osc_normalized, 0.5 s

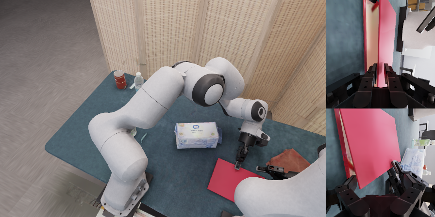R 268 -273 54, 1 86 -51, 3 51 86, 85. L 276 -175 39, -89 2 -46, -46 -3 89, 14. Camera -196 -14 892, 57 28 -77, 44 -90 0

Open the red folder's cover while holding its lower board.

[0.045, 0.023, -0.017, -0.029, 0.277, -0.131, -0.99, -0.008, 0.050, 0.184, 0.002, 0.007, 0.002, 0.99]
